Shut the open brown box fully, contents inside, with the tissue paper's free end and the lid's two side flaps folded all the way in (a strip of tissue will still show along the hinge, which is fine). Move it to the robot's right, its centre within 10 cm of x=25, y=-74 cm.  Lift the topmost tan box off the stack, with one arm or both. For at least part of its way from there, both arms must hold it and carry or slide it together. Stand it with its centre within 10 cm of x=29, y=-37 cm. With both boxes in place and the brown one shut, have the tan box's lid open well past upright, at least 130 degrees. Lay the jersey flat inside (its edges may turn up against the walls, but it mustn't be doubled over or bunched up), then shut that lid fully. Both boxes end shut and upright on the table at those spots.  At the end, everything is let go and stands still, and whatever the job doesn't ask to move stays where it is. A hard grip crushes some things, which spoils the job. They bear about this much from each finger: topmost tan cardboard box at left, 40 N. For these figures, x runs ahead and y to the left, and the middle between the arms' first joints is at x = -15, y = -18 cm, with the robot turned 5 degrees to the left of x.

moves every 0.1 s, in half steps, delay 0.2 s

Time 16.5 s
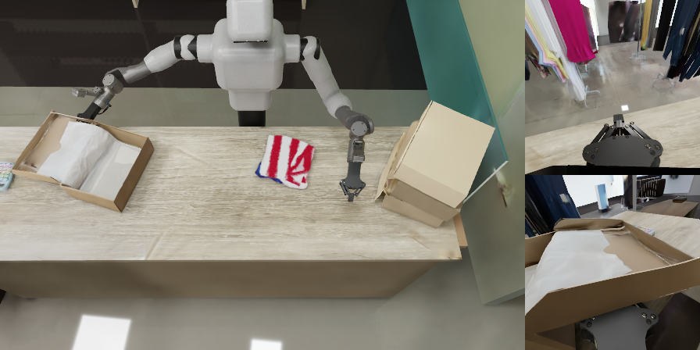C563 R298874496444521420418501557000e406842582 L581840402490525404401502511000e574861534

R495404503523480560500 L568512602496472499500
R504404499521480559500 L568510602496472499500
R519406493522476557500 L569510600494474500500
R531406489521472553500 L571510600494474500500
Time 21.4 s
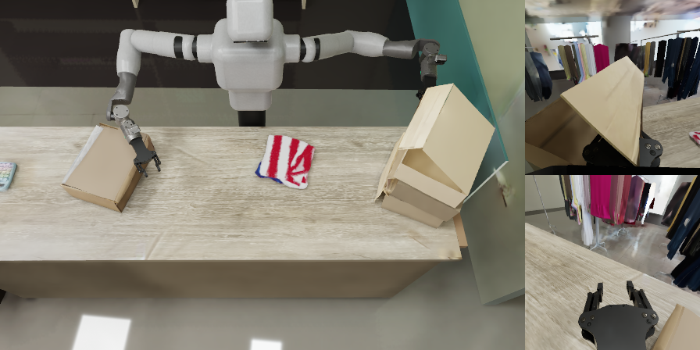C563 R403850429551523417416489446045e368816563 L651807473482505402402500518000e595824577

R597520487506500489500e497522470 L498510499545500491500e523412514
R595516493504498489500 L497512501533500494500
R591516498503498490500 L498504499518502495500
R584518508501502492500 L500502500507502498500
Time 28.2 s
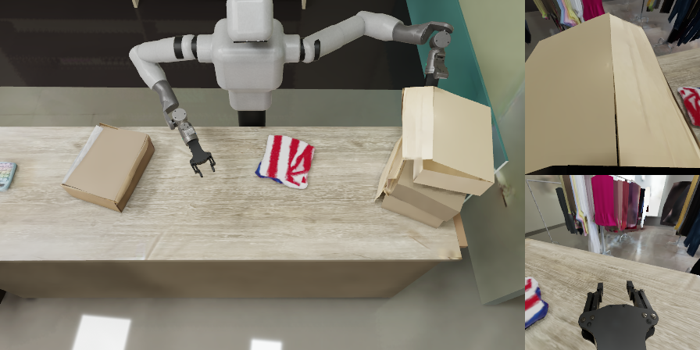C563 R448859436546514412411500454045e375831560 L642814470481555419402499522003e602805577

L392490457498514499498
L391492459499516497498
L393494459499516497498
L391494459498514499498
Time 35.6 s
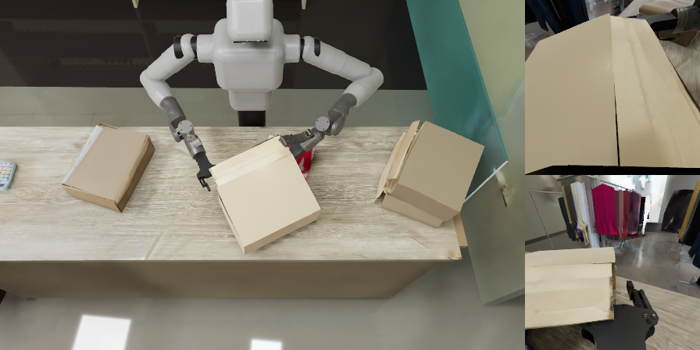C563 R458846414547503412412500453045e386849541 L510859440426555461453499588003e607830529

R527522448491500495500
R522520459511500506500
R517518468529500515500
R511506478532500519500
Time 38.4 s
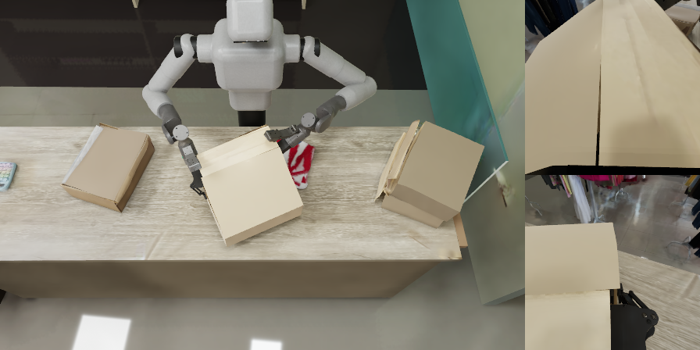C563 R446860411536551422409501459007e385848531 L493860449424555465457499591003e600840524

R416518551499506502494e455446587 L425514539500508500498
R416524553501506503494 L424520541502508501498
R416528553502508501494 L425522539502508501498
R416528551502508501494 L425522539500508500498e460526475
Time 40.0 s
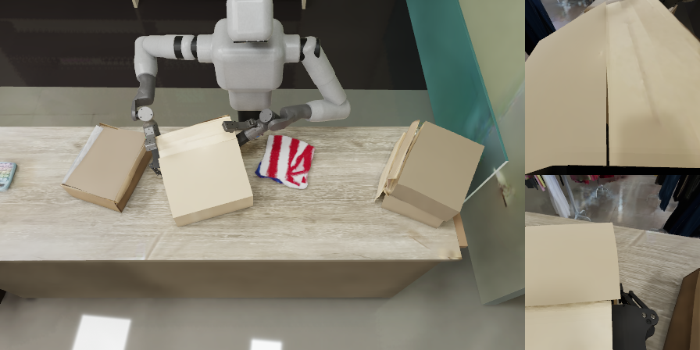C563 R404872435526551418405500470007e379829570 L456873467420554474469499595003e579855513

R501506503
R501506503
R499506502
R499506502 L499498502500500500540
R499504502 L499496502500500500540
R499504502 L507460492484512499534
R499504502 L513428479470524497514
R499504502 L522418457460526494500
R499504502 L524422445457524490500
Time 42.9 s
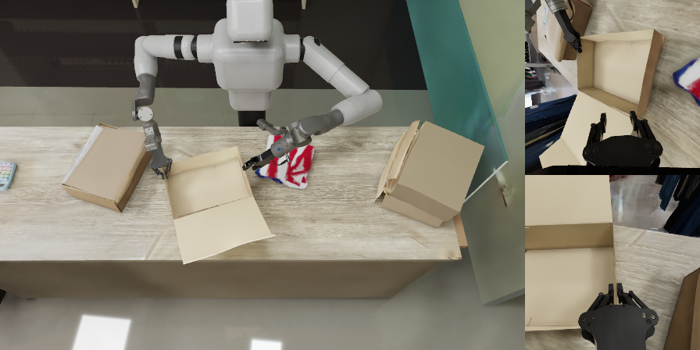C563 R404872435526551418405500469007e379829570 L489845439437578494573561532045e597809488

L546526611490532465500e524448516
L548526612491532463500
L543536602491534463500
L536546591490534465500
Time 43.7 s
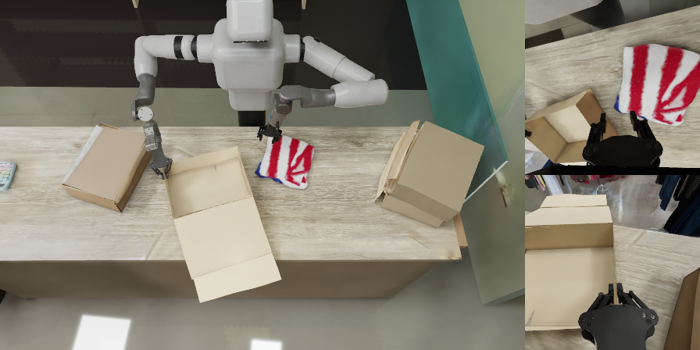C563 R404872435526551418405500469007e379829570 L505864475484599502597517483045e595797485

L502574507498518479500
L501526509502504494500
Le498492499
Le498492499
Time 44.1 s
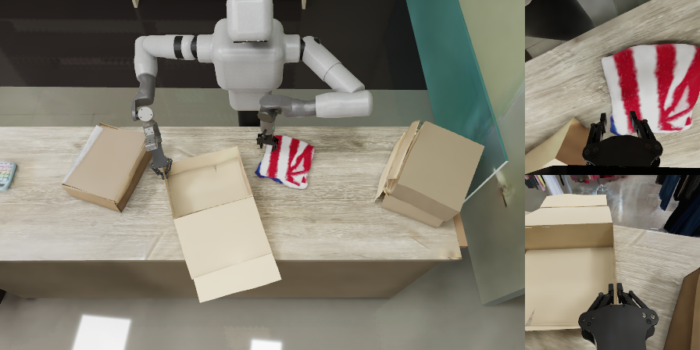C563 R404872435526551418405500469007e379829570 L506879476500600500595500468045e585796475

hold
hold
hold
hold
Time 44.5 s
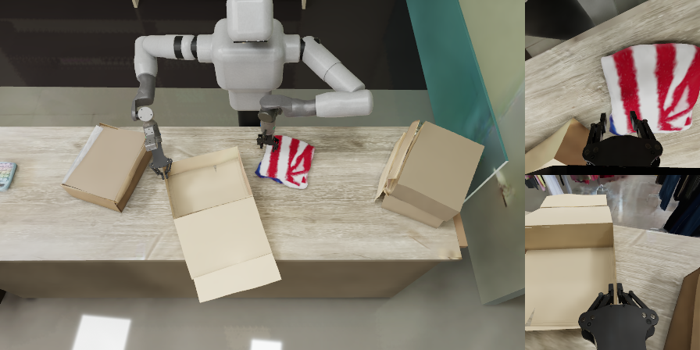C563 R404872435526551418405500469007e379829570 L506879476500600500595500469045e585796475

hold
L499520497
L497540495500502500500
L501548496e483492488
L501546496503502499500e479480487
L505534491
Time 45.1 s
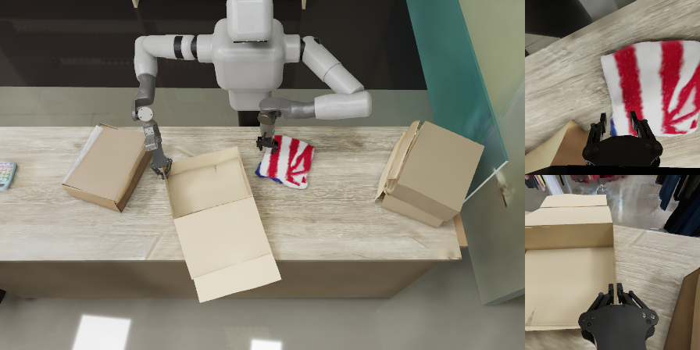C563 R404872435526551418405500469007e379829570 L505885476499600501595501468045e583797475

L504526495
L503524499e482480490
L502524501e478472489
L505514497
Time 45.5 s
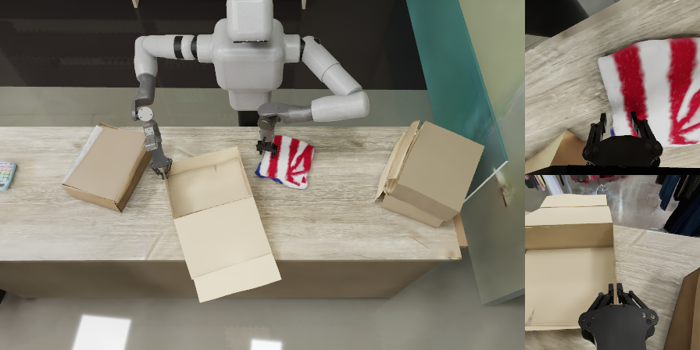C563 R404872435526551418405500469007e379829570 L505891475499600500595501468045e581794473

L506510500
L500500500500500500500
L500500500
L500500500
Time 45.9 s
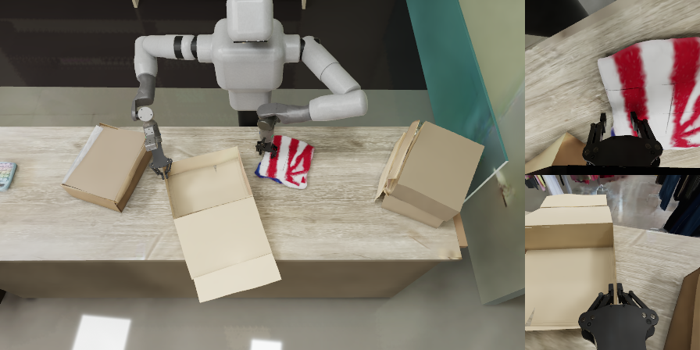C563 R404872435526551418405500469007e379829570 L505891475499600500594500467046e579792472

hold
hold
L500500500500500500460
L500500500500500500460
L502502501500500500467
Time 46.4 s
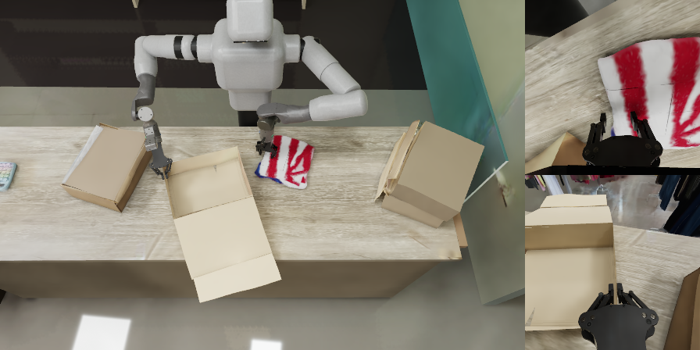C563 R404872435526551418405500469007e379829570 L504891475499600500594501467033e579792472

L504502499500500500486
L503500499500500500492
L503500499500500500492
L500500500500500500492
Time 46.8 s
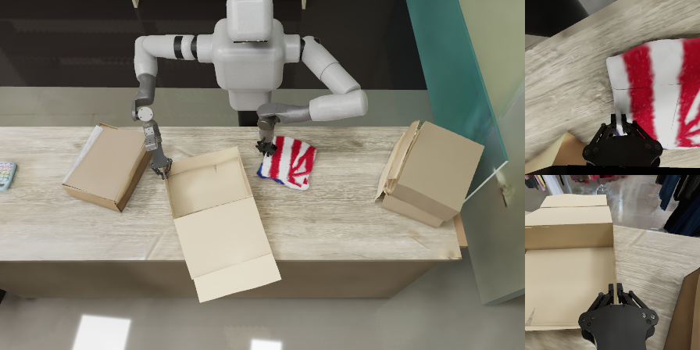C563 R404872435526551418405500469007e379829570 L505891475499600500594501467009e579792472

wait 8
L490476484500488500492
L480452471501478498492
L470438457498474499492e473442493
L468438456497474501492e470432495
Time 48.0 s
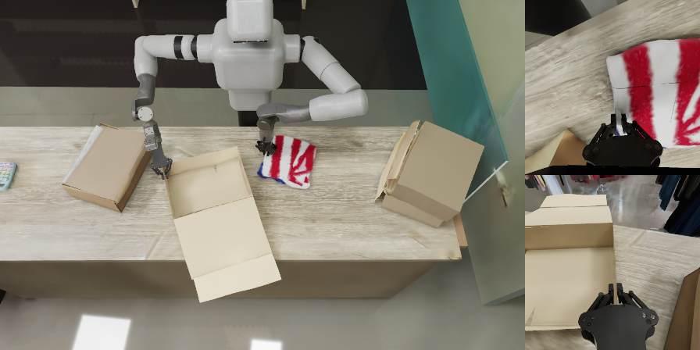C563 R404872435526551418405500469007e379829570 L503887474501600501597500475009e578789472

L476438450494474500492
L477440453496474499492
L477440453498474506492e491448510
L480440452496472511492e500442519
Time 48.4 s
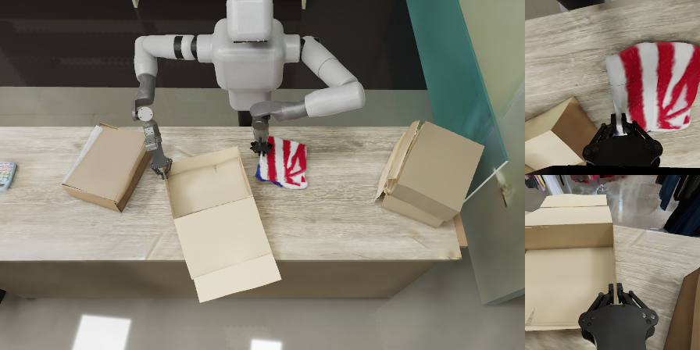C563 R404872435526551418405500469007e379829570 L499875466501600501600499494009e574779472

L491438444494470513492
L494440448495470517492
L487446450494470519492
L484452453496468518492e512468521
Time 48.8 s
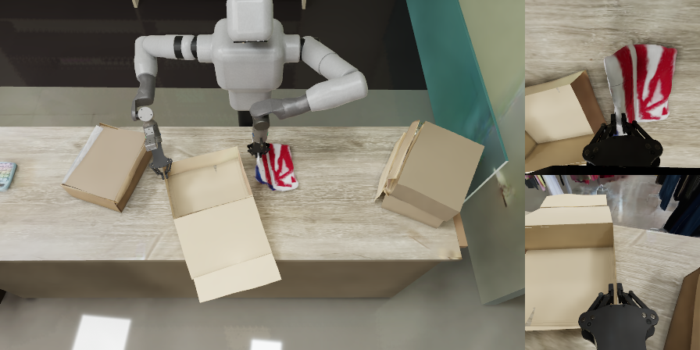C563 R404872435526551418405500469007e379829570 L496863457492600499599508515009e575771474

L470468461498480512492e482466505
L462482461495492503492
L446500472
L438510478
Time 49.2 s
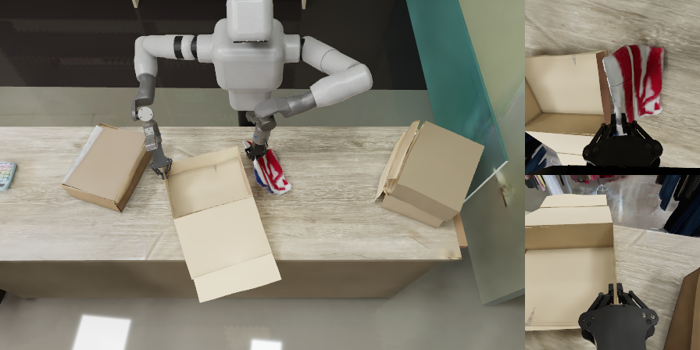C563 R404872435526551418405500469007e379829570 L490857449484599496594517529009e574768475

L437520482
L439526480
L443534482e437508480
L445540482e438512482
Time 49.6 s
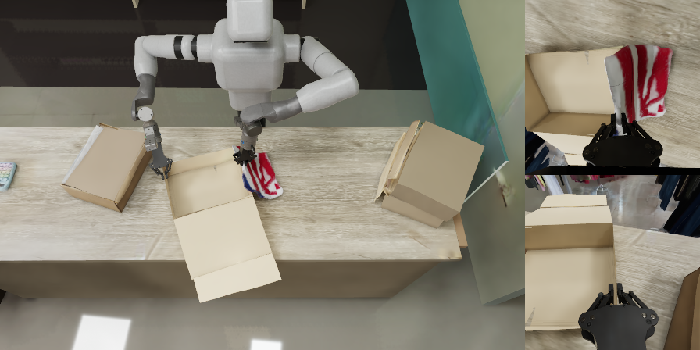C563 R404872435526551418405500469007e379829570 L478861445484599495594517529009e562769470

L451544482
L453546483
L452548485498500506492
L458554487498500508492
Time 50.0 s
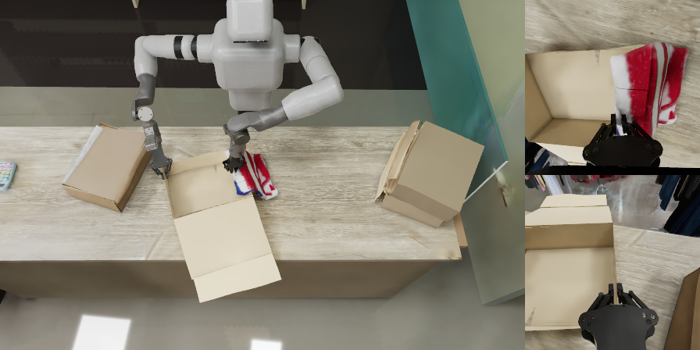C563 R404872435526551418405500469007e379829570 L469869442485599495594516529009e551774467

L466560489500500506492
L465562491500500506492e479562487
L461558492500500506492e478564489
L456550494499500508492
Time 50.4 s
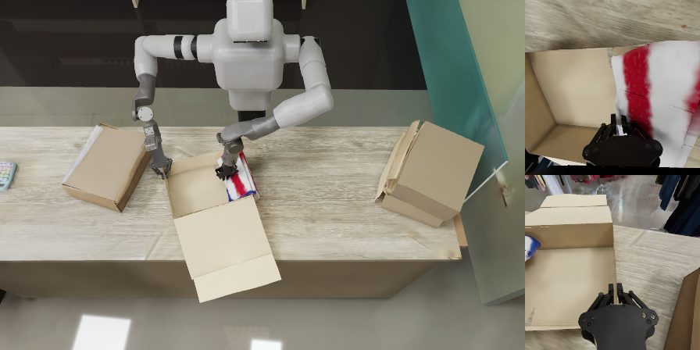C563 R404872435526551418405500469007e379829570 L461880438480598493594521528009e545782464

L447532487496500513492
L442520484496500520492
L436512484495500522492e494552498
L434508483495500522492e492556499
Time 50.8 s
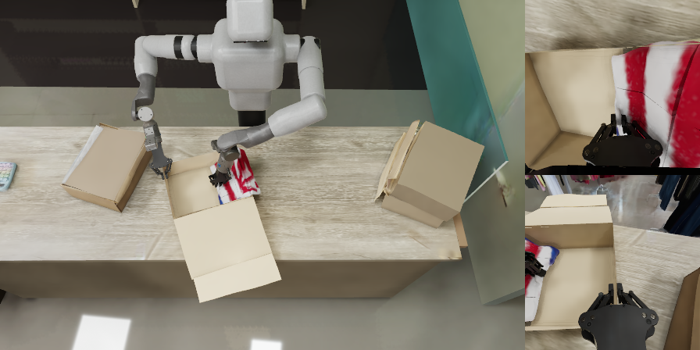C563 R404872435526551418405500469007e379829570 L451888435471595491591531528009e541792463

L429504486496500524492
L430502482495500523492
L430500482493500521492
L430500484494500519492
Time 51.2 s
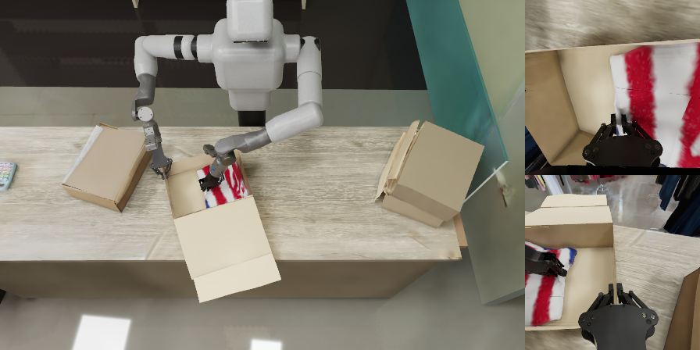C563 R404872435526551418405500469007e379829570 L438889431456589487585546526009e538800463

L432500484496500520492e474548509
L432500484496502520492e475554511
L430500484497500522492
L428498483495500522492
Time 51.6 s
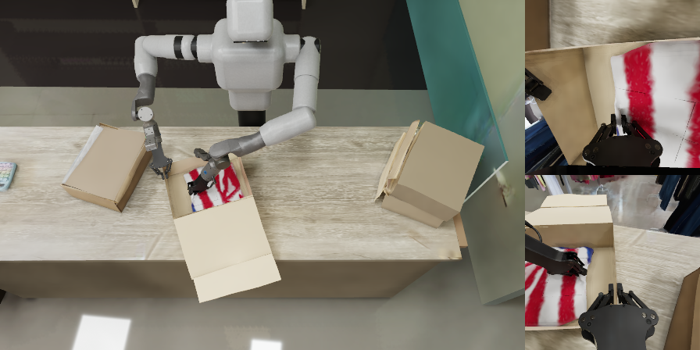C563 R404872435526551418405500469007e379829570 L424889427445582483578558523009e533807464

L456498492498500512492
L485498501
L495498503
L497498503
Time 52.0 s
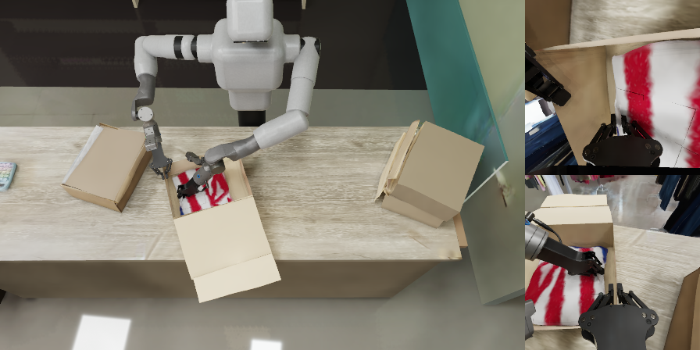C563 R404872435526551418405500469007e379829570 L416889424438576481573565522009e528812466

L496498505
L497498503
L497498503
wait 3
R499502502502500501534 L497498501500500500522
R499500502502500501534 L497496501500500500522
R501492498500500500526 L500496500500500500516
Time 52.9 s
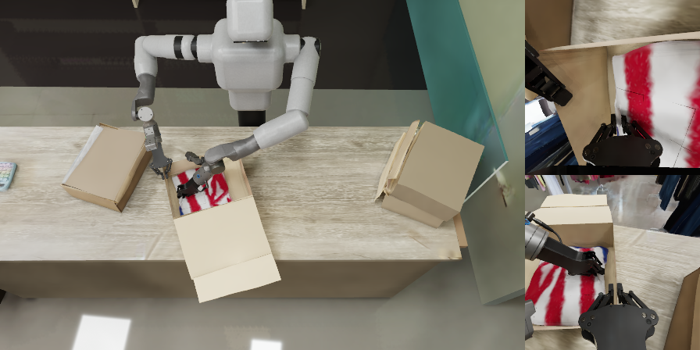C563 R404873436526552419405500470014e379829570 L415888424438576481572565523013e528812466

R499488496498500499508 L506502500
R496466505 L529470501497500501500
R493446517 L552438500496500505500e583488485
R492440525 L563420495495498509500e597486487
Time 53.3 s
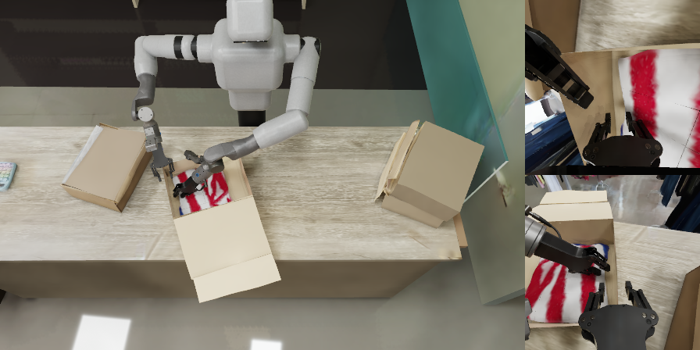C563 R404871437527553419405501470040e380828571 L416885426436575482572566522029e532811466

R493444527 L558416497496498511500
R498456539494492500500 L562420497497500510500
R501466551490484499500 L568424492495498509500
R499480561490484497500 L587448477510484516500
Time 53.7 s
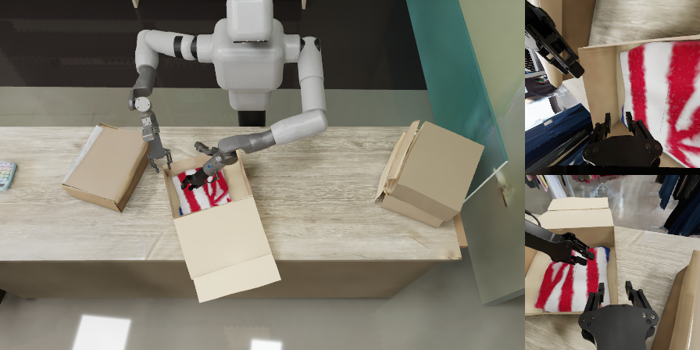C563 R405861443530551419406501466040e383825578 L427869427431570481567572520029e550808464

R500484565490482497500 L603470466526470525500
R502488566490482497500 L620490452531460527500
R500490565490482497500 L623496456532460525500
R505494564490482497500 L623498456532462525500
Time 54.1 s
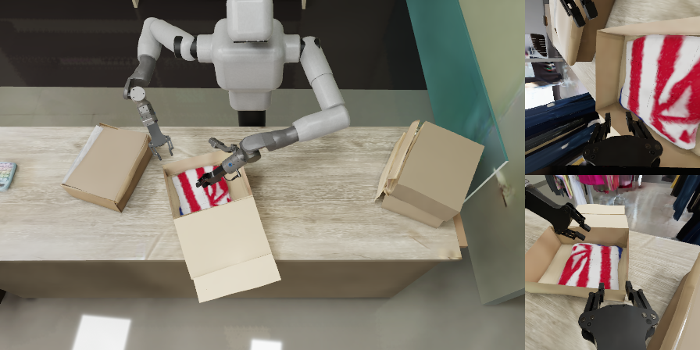C563 R406858457543544421412502453040e389819588 L446861422424561477549577541029e569808469

R505500563490482497500e540498527 L625498452531460527500e588538566
R511508558492486498500e546506525 L626498454533460527500e579536569
R513510552494494498500 L625500456533462527500
R521516551494494498500 L627498452531462527500
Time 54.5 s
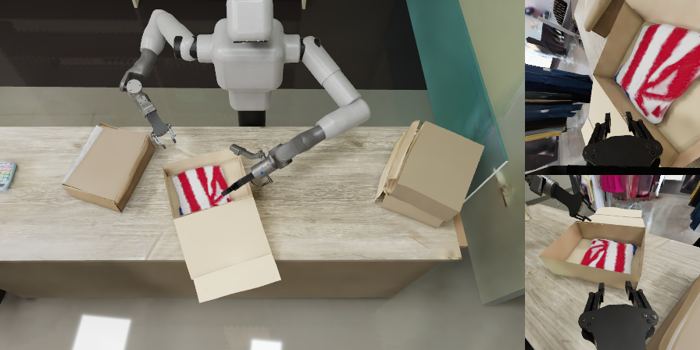C563 R408859470554538425419501442040e397816594 L470859414420552470519570569029e587814481

R525524552496494499500 L627500452531460527500
R527528553497494497500e553508519 L618512454531462527500
R529528553497494497500e553510517 L606526458532464525500
R526524548494494498500 L576560466529472528500
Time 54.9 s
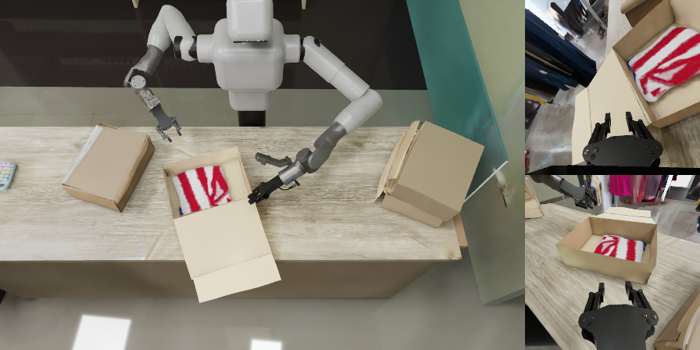C563 R414864482559536427422501438040e406815599 L493858405419542460485552584029e598818492

R526526550494494498500 L553586471524478531500
R520522542497494497500 L537612476526480529500
R517518533 L531614476526480529500
R508508515 L506594475520484523500e455566496
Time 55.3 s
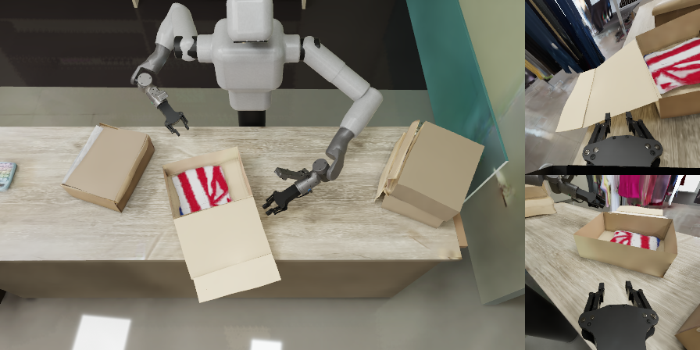C563 R419870492563532429425501434040e413815601 L504871399418531453461529587029e597824496

R503500503 L488576473516488516500e449558490
R499496497 L453540468508494509500
R499496497 L436522465
R499496497e490494499 L430500463
